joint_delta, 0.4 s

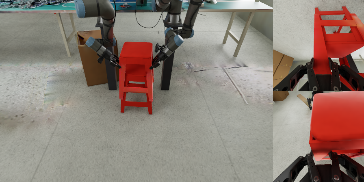R joints 104 -148 -135 -1 54 114, -378 -99 -220, 5 64 -76, 100 -9 0, 56. L joints 105 -169 -132 54 135 120, -355 156 -225, -7 -74 -67, 100 -9 -1, 55. Camera -1612 -3 553, 76 2 -64, 1 -100 -1

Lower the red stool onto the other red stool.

R500474512514500501461 L500479516507500501461
